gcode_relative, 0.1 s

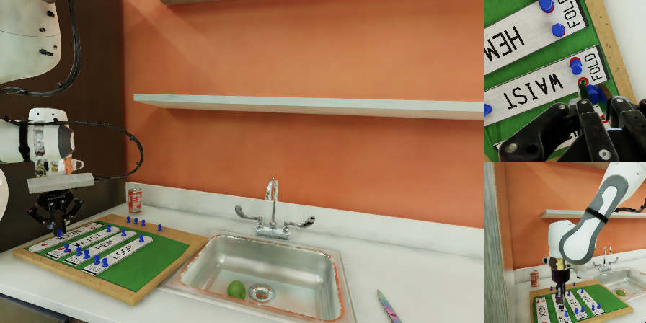R 393 318 199, 2 -1 -100, -89 45 -2, 12. Camera -78 -368 532, 95 28 -16, 29 -96 5

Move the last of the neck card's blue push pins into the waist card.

G91 G1 X0.1 Y-0.3 Z-2.3 A0.0 B0.0 C0.0 S0.2
